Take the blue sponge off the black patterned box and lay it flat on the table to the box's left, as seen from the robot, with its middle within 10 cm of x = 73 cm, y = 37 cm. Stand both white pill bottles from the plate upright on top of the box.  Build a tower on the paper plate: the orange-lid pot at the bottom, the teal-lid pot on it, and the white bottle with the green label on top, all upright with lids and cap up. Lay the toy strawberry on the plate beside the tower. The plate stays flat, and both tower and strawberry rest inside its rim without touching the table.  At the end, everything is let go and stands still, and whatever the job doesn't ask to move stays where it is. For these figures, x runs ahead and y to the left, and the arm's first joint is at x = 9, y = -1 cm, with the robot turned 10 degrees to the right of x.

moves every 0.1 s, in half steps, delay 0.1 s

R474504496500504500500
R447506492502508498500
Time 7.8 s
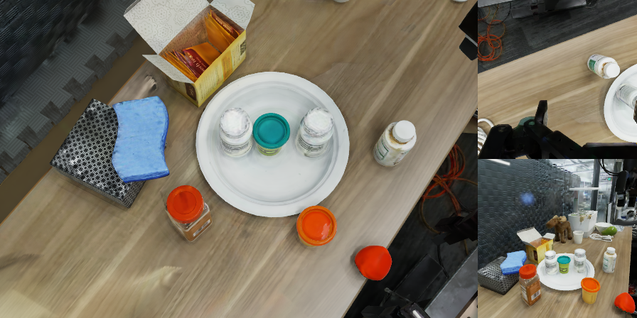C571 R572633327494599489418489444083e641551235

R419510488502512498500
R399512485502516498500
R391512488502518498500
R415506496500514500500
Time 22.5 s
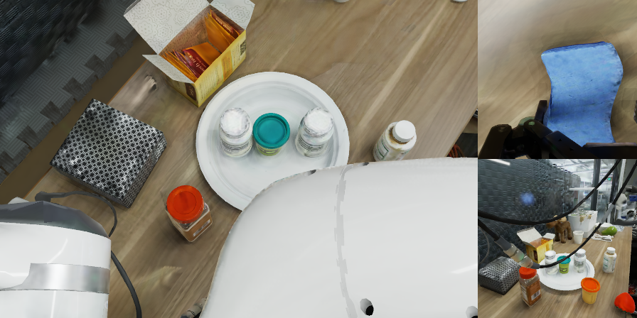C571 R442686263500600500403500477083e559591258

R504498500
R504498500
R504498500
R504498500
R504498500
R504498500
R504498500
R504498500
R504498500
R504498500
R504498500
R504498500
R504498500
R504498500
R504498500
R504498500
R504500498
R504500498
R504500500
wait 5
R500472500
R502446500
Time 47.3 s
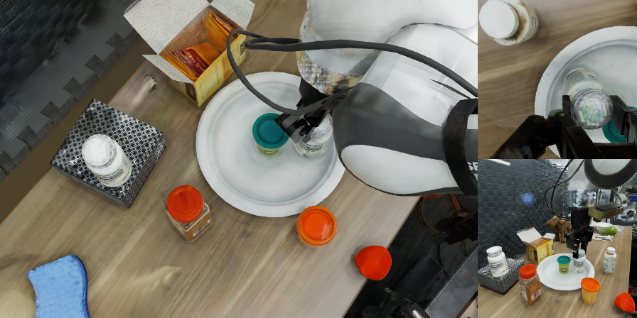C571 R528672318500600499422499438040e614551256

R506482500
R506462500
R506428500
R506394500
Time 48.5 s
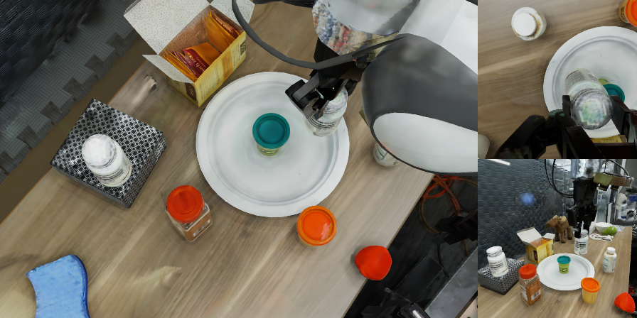C571 R530652318499600501421500438040e622549249

R494488500
R492490501
R492496501
R494500500
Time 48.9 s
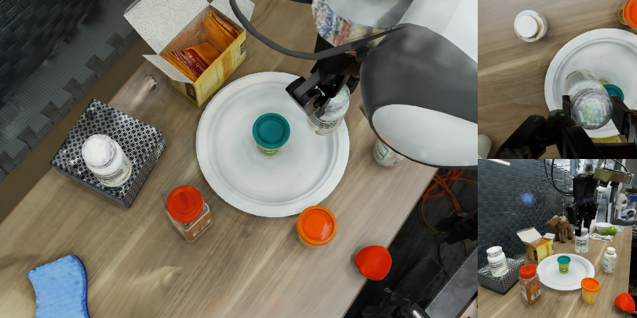C571 R530650318500600501421501438040e622549249

R496504498
R498504498
R498502498
hold
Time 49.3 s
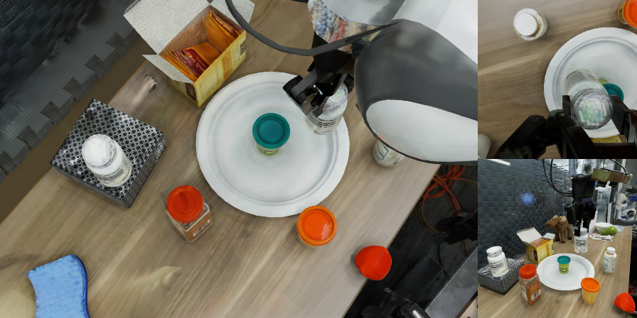C571 R529651318501600500422501438040e621550250

hold
hold
hold
hold
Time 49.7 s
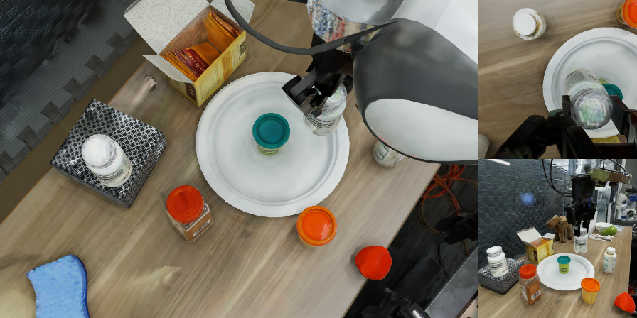C571 R529651318501600500422500438040e621550250

hold
R478484500
R456468499500498502490
R430462501
R412464502500498500490
R402472503
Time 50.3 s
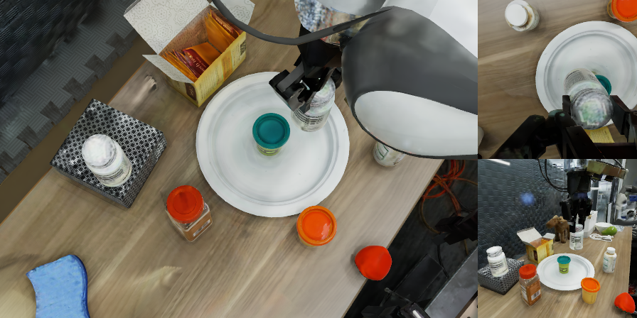C571 R522645318499600500423499436040e619550252

R418486504500500496490
R414490506
R412490508
R403486511502504496490
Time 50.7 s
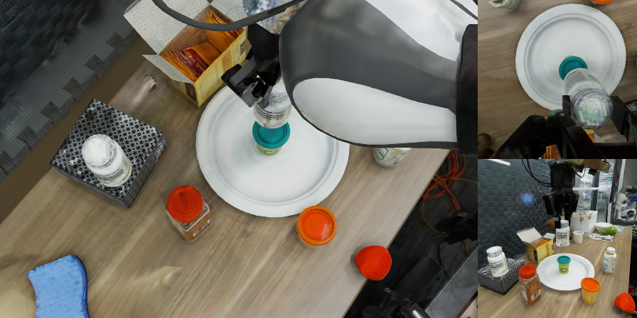C571 R510643317498600499425498434040e612552256

R419490510
R417492512
R413492514504504496490
R405492517504502496490
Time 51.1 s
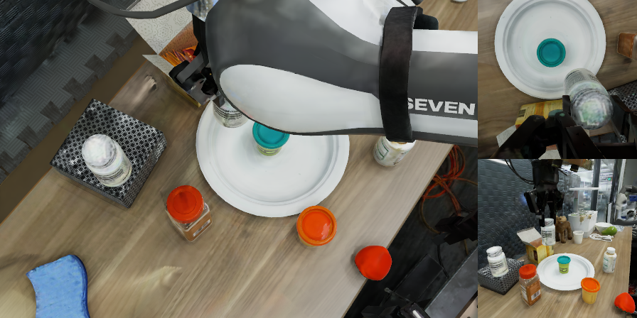C571 R498641317498600498426497433040e603555261

R419494516504502496490
R415498516506504496490
R411500519506504496490
R401500517506504496490
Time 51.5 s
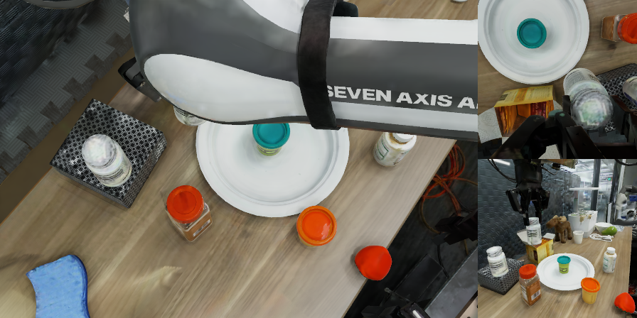C571 R486639317498600498427497431040e595560265

R417500516506504496490
R413506516504504496490
R409512519504504496490
R399514519506504496490
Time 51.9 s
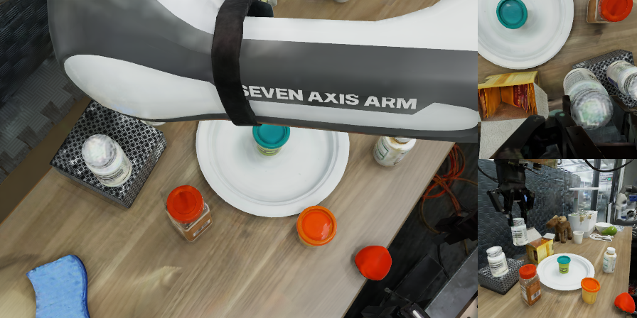C571 R475640317499600497429497430040e585567269

R413514520506506498490
R417534520506506498490
R427546519506508498490
R435552521506508498490
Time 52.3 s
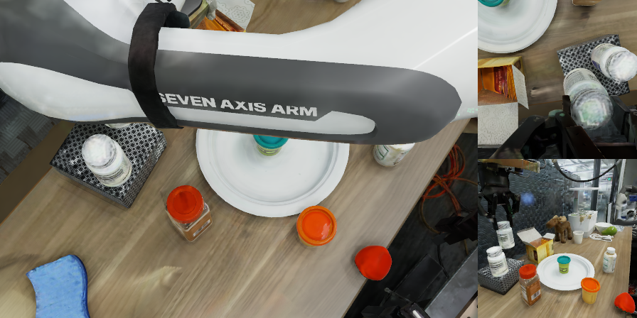C571 R463643318499600498430498429040e575576272

R443550520506508498490
R459532519506508500490
R475528518506508500490
R487524517506508500490
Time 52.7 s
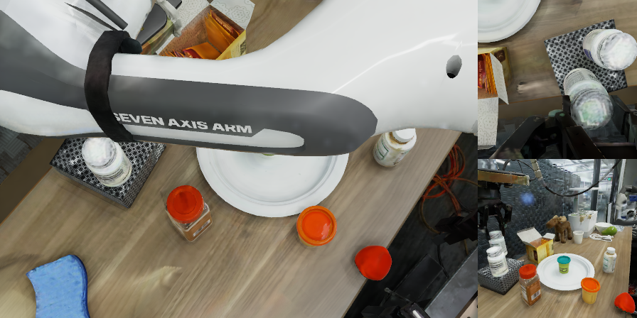C571 R457651318500600497430498429040e569583274

R493522517506508500490
R493522517506508500490
R493522517506508500490
R493524517506508502490
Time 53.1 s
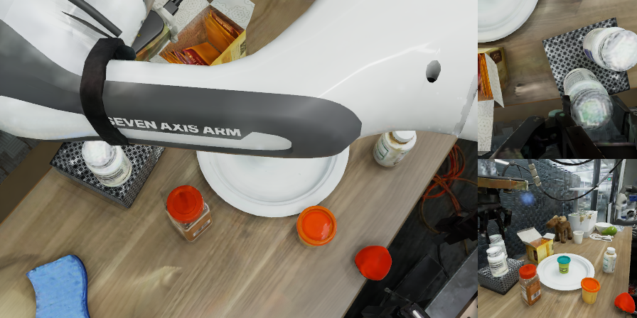C571 R457654318501600497430498429040e568585275

R491520517508508501490
R493520517508508501490
R495520516508508501490
R497516516508508501521
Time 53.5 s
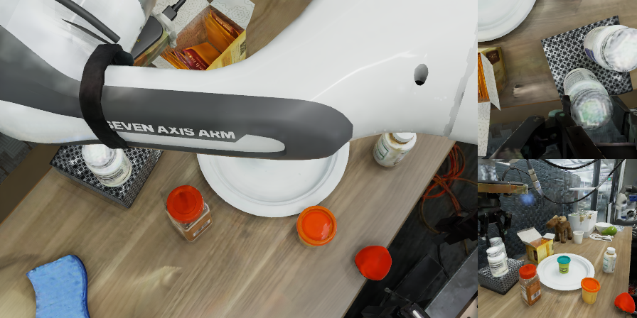C571 R457656318501600497430498429040e567586275

R497512514508508501521
R499508514508508501521
R499506514508508501515
R501506514508508501505
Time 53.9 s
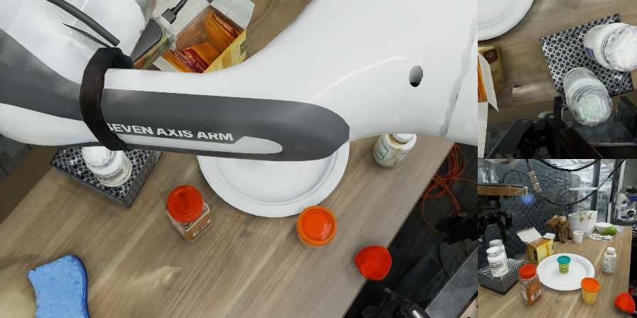C571 R456657318500600497430498429061e567586275

R501506514506508502500
R503506510506506500500
R504502506
R504498502
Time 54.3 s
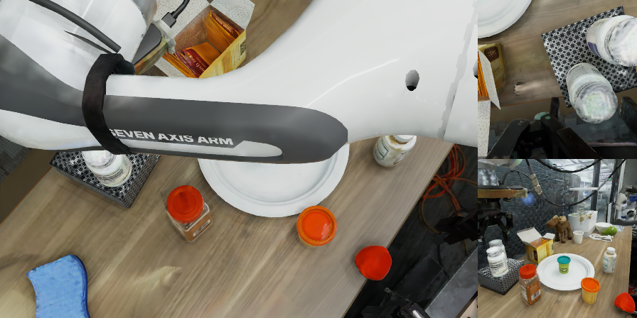C571 R456658320500600500428500431061e567586275

R502496500
R502494498
R502494496
R502496498
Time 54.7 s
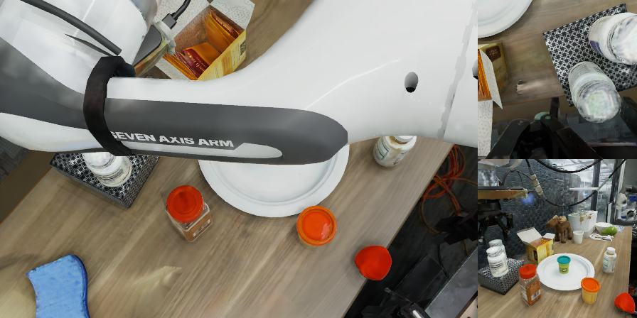C571 R456658320500600501427501431061e567586275

R504498498
hold
hold
hold
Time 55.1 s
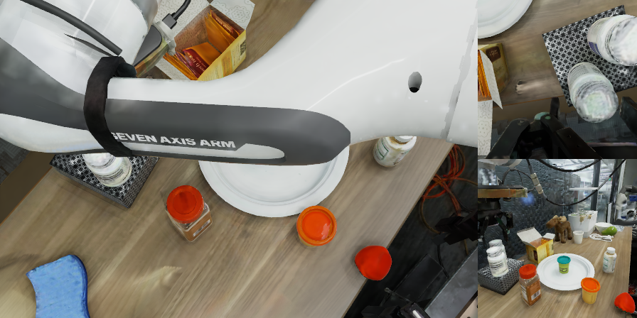C571 R456658320500600501428501431061e568586275

hold
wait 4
R500474500
R500448500
R533426484500498500513
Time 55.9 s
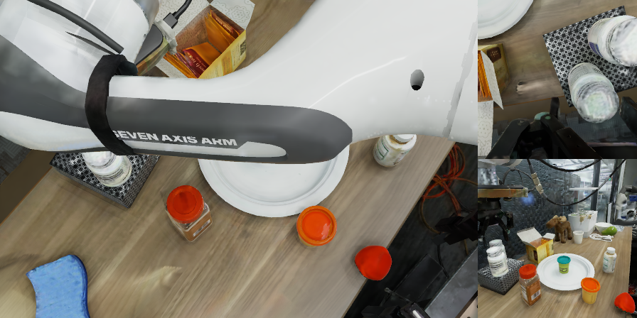C571 R456656320500600500427500431061e569584274

R562414469498498500513
R587436456498496498510
R604462448
R608486444496496498500
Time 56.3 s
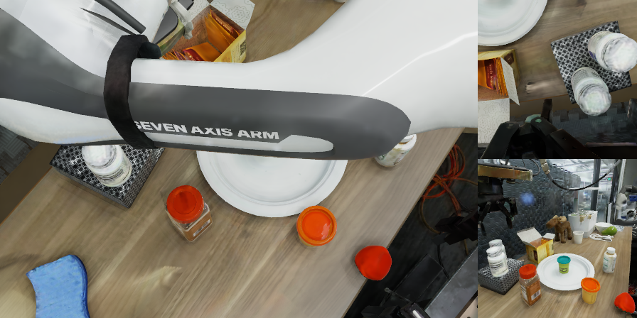C571 R464645316501600502428501430074e576575272

R581502456
R581512456496496502500
R581518456496496504500
R587520454494496504500
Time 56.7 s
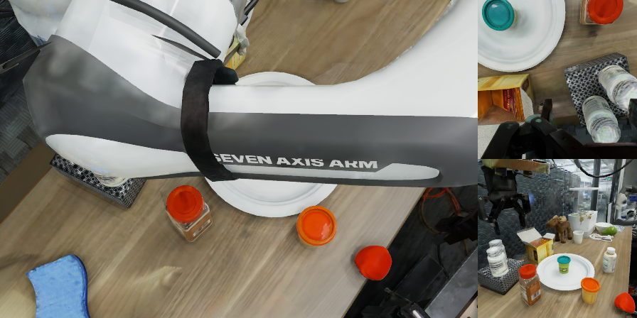C571 R476645311502600502429503430074e586565267

R569512463494496504500
R571510463494496504500
R573512461494494506500
R579518456494494506500
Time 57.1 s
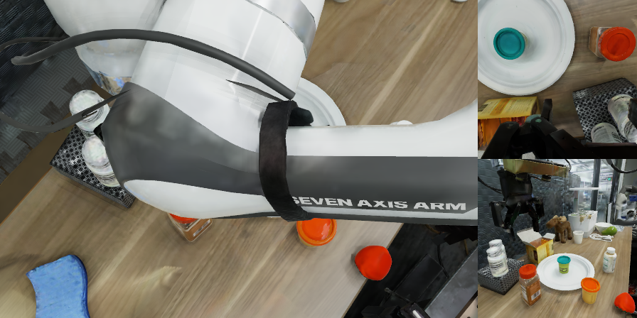C571 R487648305503600502429503429074e595558262

R562512465494494506500
R564514465496494506500
R565514463496494506500
R573520459494494506500
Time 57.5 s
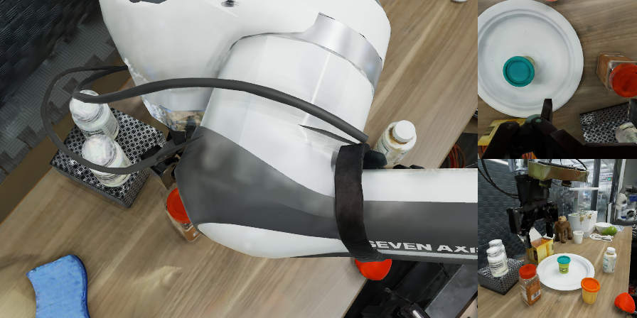C571 R497652300503600502431504428074e604554257

R554512468494496506500
R556514468495496508500
R558516468495496508500
R567522463495494508500
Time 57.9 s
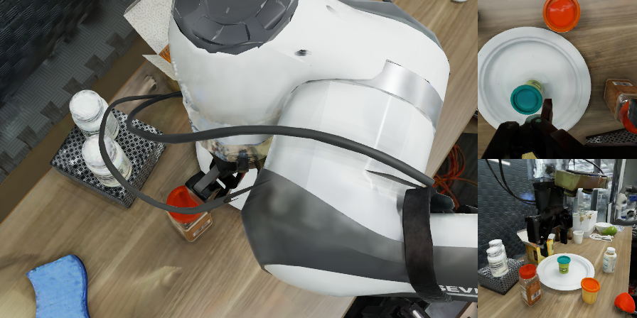C571 R507656295503600502431504428074e611551252

R550514472497496508500
R552516470497496508500
R550518470497496508500
R548520470495494508500
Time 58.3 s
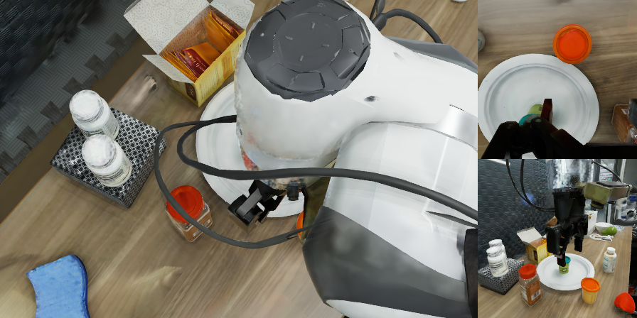C571 R517660290503600502432504427074e618550248

R542518473495494508500
R530516478495496508500
R521514482497496508500
R509510485497496508500
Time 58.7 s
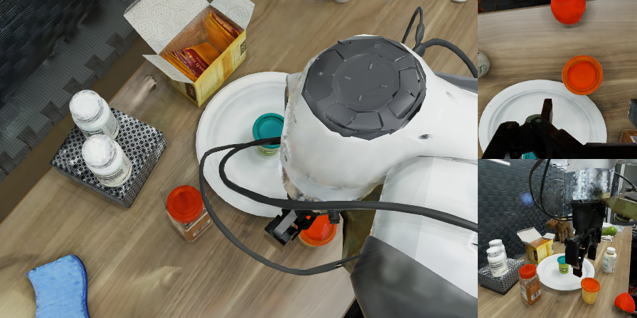C571 R525665287503600502433504426074e623549244

R501508488496496506500
R497504490494496506500
R493500490494498506500
R491500493495498508500
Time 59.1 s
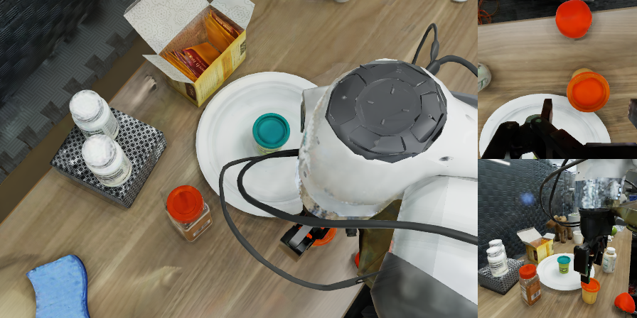C571 R529668285504600502433504426074e625549243

R491500493495498508500
R489498493495496508500
R486494495495496508500
R482488495497496508500
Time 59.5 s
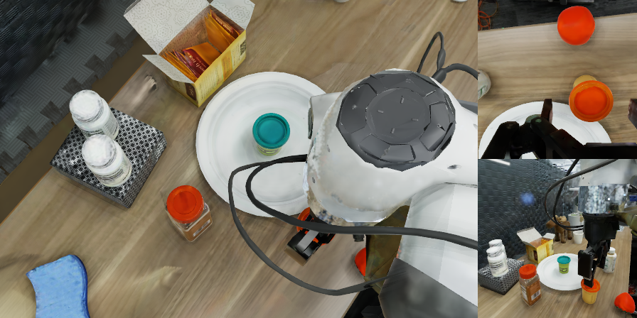C571 R530670285503600502433504426074e626549243

R480486497497498508500
R478484498494498506500
R478484498494498506500
R480486499496498506500
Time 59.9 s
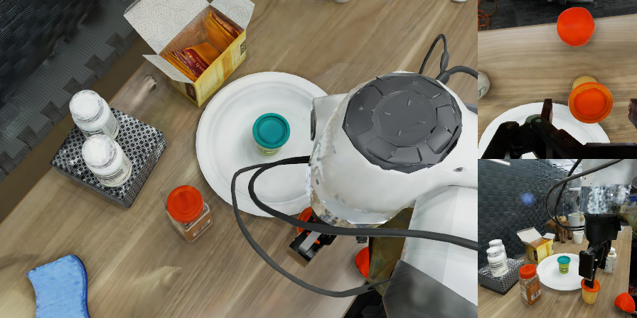C571 R530670284502600501433502425074e626549242

R484490501
R488494503
R494498502
hold
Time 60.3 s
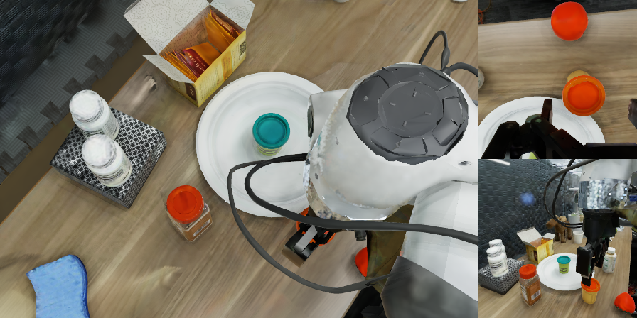C571 R528668284499600501434500425074e627549242

hold
hold
R500504498
R498504498
R500504498
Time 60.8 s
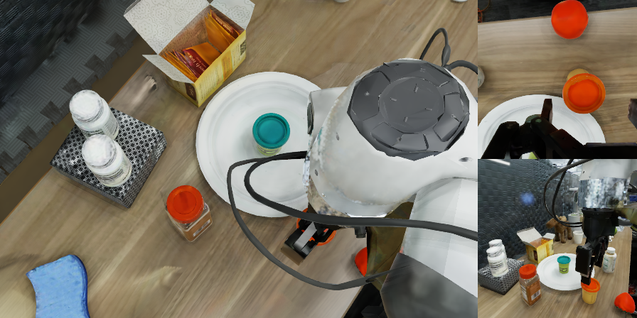C571 R528668285499600501434500425074e626549242

hold
hold
hold
hold
hold
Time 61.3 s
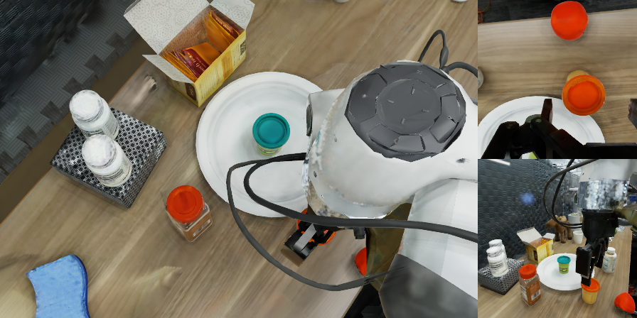C571 R528669284500600500434500425074e625549243

R500514502
R500530502
R500550502
R502564504
R504562504
R506554504
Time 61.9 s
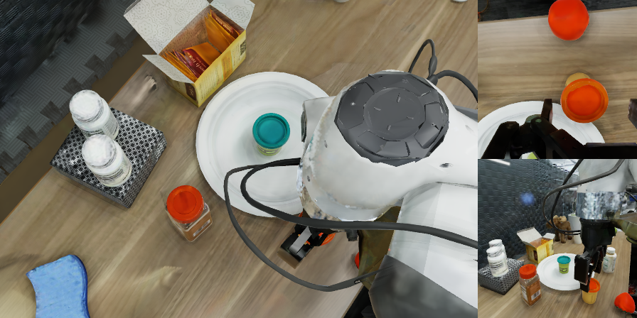C571 R527676284500600499434499425074e622549245

R504534504502500500460
R504518506504500500460
R504506506504500502460
R505502508504500502460
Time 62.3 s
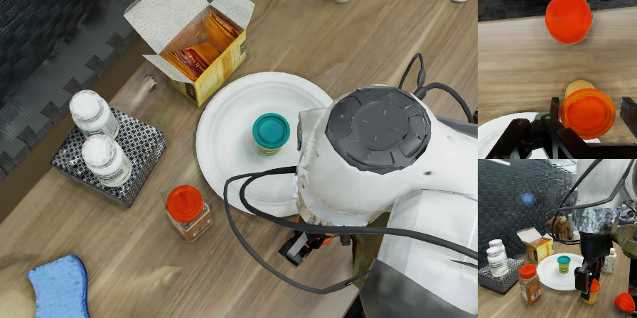C571 R527680284501600498434499425051e619550247

R505500508504500502460
R505500508504500502460
R505500508504500502460
R506502506
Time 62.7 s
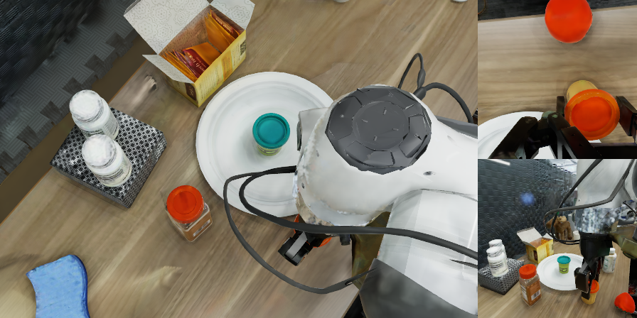C571 R527680284500600498434499425051e619550247

R508500505
R508500503
R508500503
R508478501
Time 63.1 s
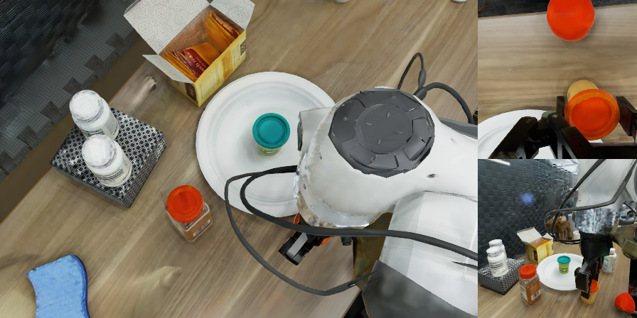C571 R527680285499600499435499424051e620550247

R506456502
R506424498
R504396496
R500408494
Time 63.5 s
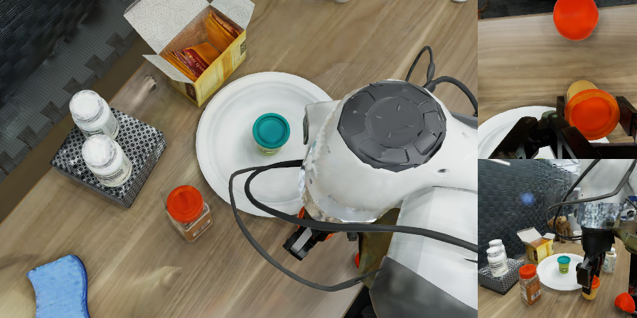C571 R528675286500600501434500425051e623549245

R497432492
R497462490
R497482488
R495490488
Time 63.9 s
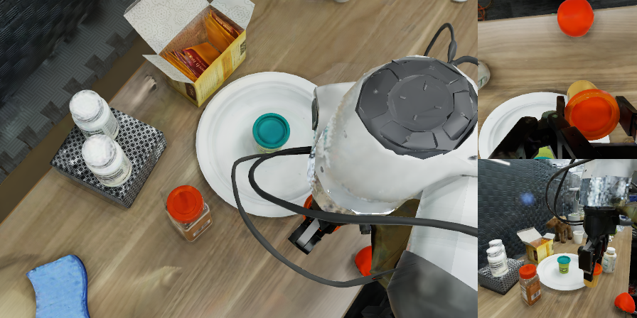C571 R529667286499600502434501425051e628549242

R495490488
R493490490
R491490491
R491494491
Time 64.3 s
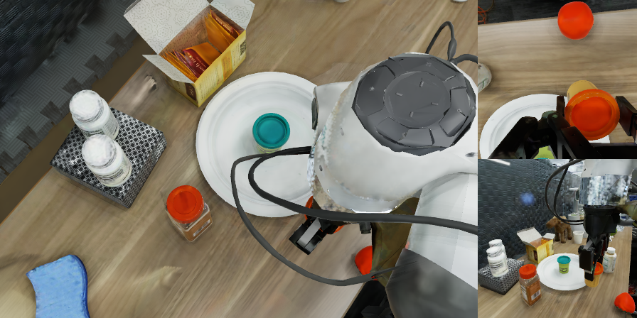C571 R529666286500600501434501425051e628549242

R493498492
R496502494
R498504496
R498504500
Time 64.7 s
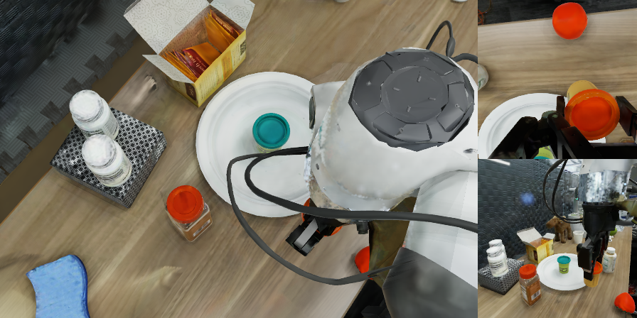C571 R528666285500600500434500425051e628549242

hold
hold
hold
hold
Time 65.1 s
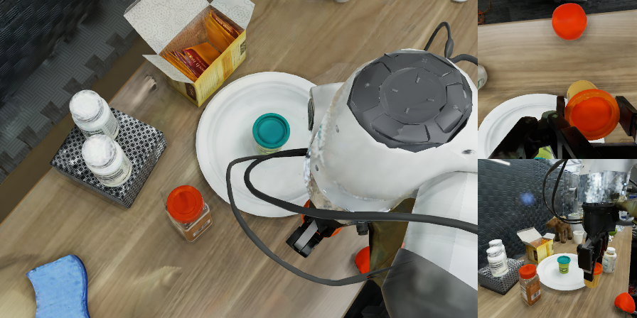C571 R528666284500600500434500425051e627549242

hold
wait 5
R500498526500498500490
R500494550500496500490
R500496578502492500490
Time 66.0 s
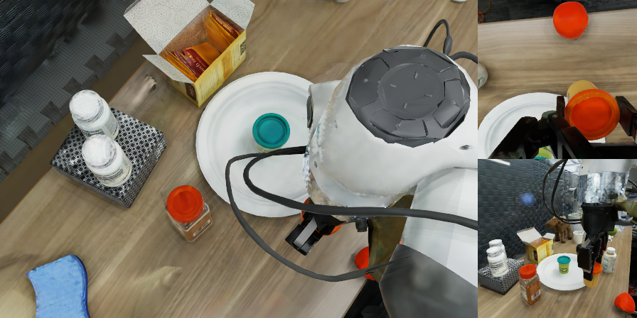C571 R528666286500600499435499424051e627549243

R501498596502492500490
R502502606502490498490
R501522602504490498490
R501536590504490496490
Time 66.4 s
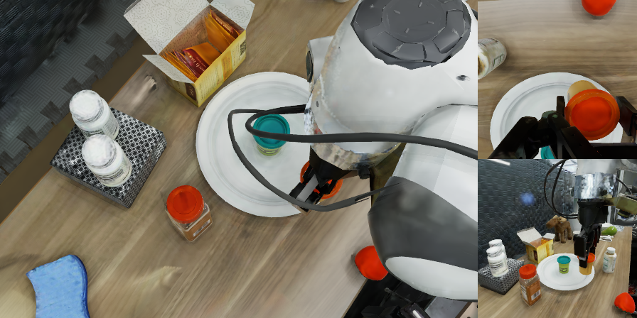C571 R528665300498600498438497422051e623549247

R497544574504492496490
R496544560504492496490
R495540542506494498490
R498536528506496498490
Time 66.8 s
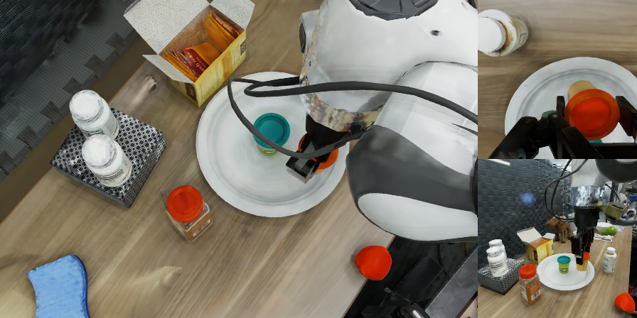C571 R528672308499600497440497420051e618550252

R499530516506498500490
R501526512506498500490
R503522510506498500490
R505520510506498500490
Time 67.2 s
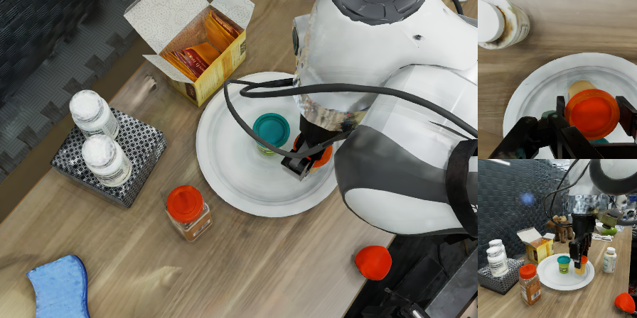C571 R527676309499600497440498420051e614551255

R507516510506498500490
R507516508506498500490
R509518507506498500490
R509514507506498498518
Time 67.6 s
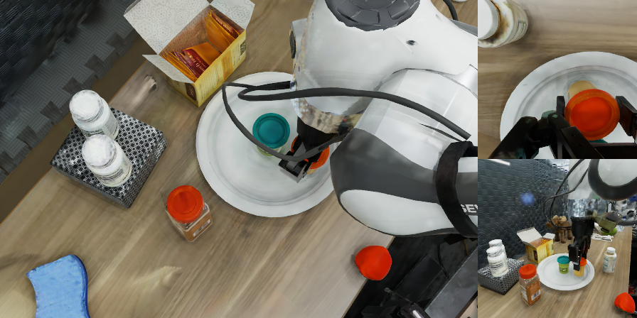C571 R527678309499600497440497420051e613551256

R511510507506498498518
R509506507506498500518
R509502507506498500512
R509502507506498500500
